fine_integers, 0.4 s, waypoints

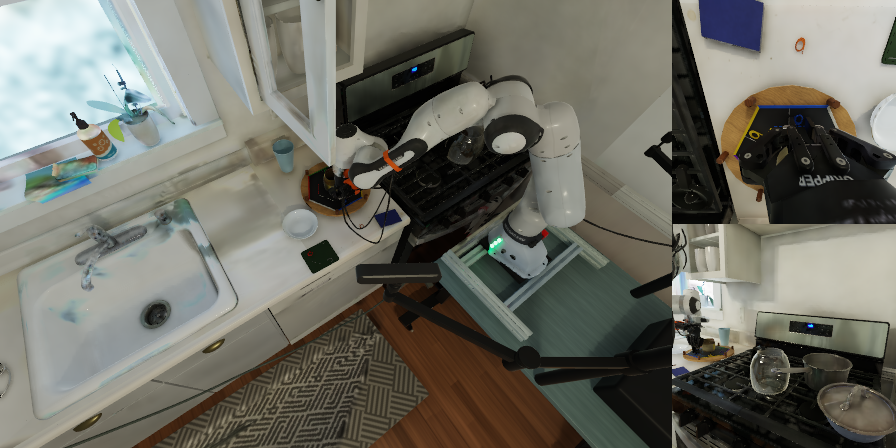R 437 -480 48, -1 0 -100, 100 1 -1, 24. Camera 867 132 1056, -28 -44 -85, -84 54 0
43743,-47953,4831,-22092,-22222,16,2392

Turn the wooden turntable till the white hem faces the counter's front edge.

48148,-45076,7441,-25664,-17991,6,3994
